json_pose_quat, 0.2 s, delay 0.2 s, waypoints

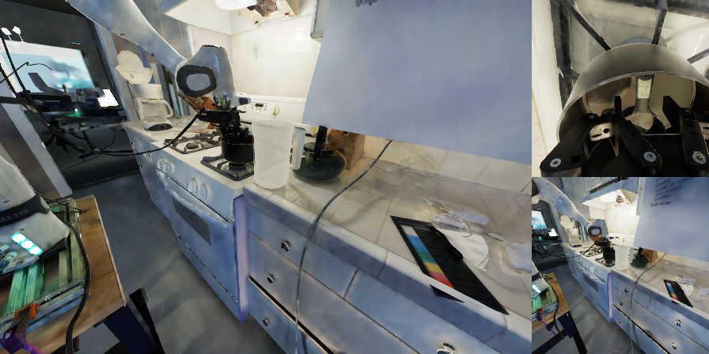R 629 -128 77, 23 4 -97, -21 98 -1, 53. Camera 203 -699 312, 64 60 -48, 69 -72 2
{"arm": {"position": [0.629, -0.128, 0.077], "rotation": [0.117, -0.103, 0.988, 0.008], "gripper": 0.053}}

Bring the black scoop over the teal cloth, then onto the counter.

{"arm": {"position": [0.631, -0.126, 0.053], "rotation": [0.121, -0.094, 0.988, 0.008], "gripper": 0.052}}
